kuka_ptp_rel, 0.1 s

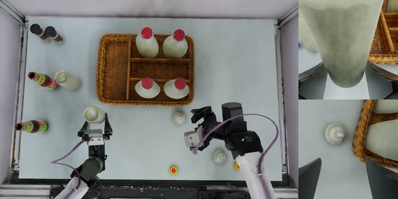R joints 10 88 65 -49 -41 -99, 318 -169 129, 13 68 -72, 87 27 41, 72. L joints -37 84 13 67 -41 3, 330 198 122, 100 7 -5, 6 -99 -8, 58. Camera 302 1 1008, 11 0 -99, 1 -100 0

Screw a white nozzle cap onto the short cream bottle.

R: PTP_REL {A1 2.23, A2 1.10, A3 1.76, A4 -1.79, A5 3.30, A6 -1.07}
R: GRIP(73.0)
L: PTP_REL {A1 -0.73, A2 0.62, A3 -0.20, A4 0.54, A5 3.35, A6 -0.20}
L: GRIP(40.1)
